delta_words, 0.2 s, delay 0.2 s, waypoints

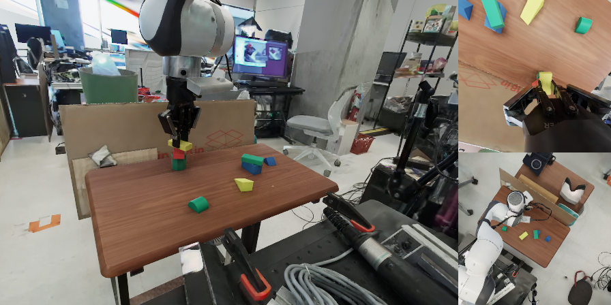R -109 236 594, -1 100 1, -49 1 -87, 29. Camera 319, 4 40 92, 100 -9 0

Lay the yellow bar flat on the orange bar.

R left 3 down 3 away 2 tipnear 1 tipright 1 close 29
